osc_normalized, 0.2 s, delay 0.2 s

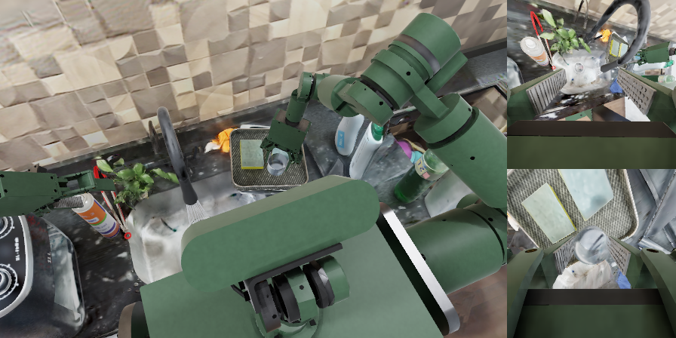R 488 -208 139, 6 9 -99, -71 -70 -11, 53. L 415 242 401, 26 -48 -84, -13 -88 46, 80. Base. Camera 17 53 1031, 46 -18 -87, -36 -93 0

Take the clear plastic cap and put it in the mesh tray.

[0.005, -0.003, -0.055, -0.005, -0.004, -0.003, -0.01, 0.000, 0.000, 0.000, 0.000, 0.000, 0.000, -0.88, 0.000, 0.000, 0.000]
